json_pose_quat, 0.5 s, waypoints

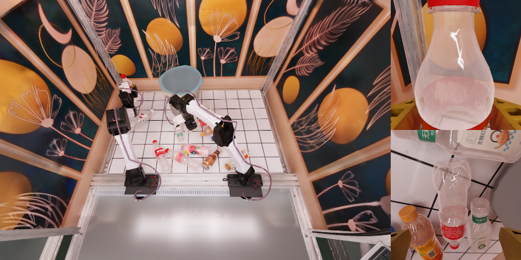R 345 22 134, 23 -6 -97, 89 43 18, 83. L 622 464 182, 97 25 5, 25 -97 0, 59. Camera -211 -42 954, 51 3 -86, 0 -100 -3
{"right": {"position": [0.345, 0.022, 0.134], "rotation": [0.113, 0.534, 0.837, 0.034], "gripper": 0.083}, "left": {"position": [0.622, 0.464, 0.182], "rotation": [0.093, -0.685, -0.087, -0.717], "gripper": 0.059}}

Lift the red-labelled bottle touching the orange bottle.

{"right": {"position": [0.369, 0.017, 0.045], "rotation": [0.104, 0.538, 0.836, 0.045], "gripper": 0.082}, "left": {"position": [0.620, 0.466, 0.164], "rotation": [0.095, -0.676, -0.091, -0.725], "gripper": 0.054}}
